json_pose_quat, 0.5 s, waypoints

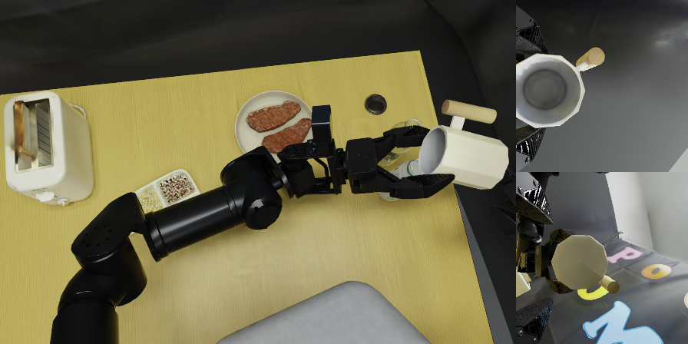R 298 -369 340, 44 78 44, 87 -24 -43, 92. L 339 -304 383, -11 -94 31, -87 25 43, 81. Camera 183 29 1017, 26 -4 -96, -13 -99 0
{"right": {"position": [0.298, -0.369, 0.340], "rotation": [0.597, -0.507, -0.146, -0.604], "gripper": 0.092}, "left": {"position": [0.339, -0.304, 0.383], "rotation": [0.714, 0.480, -0.336, 0.383], "gripper": 0.081}}

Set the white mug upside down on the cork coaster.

{"right": {"position": [0.328, -0.339, 0.378], "rotation": [0.597, -0.507, -0.144, -0.605]}, "left": {"gripper": 0.040}}
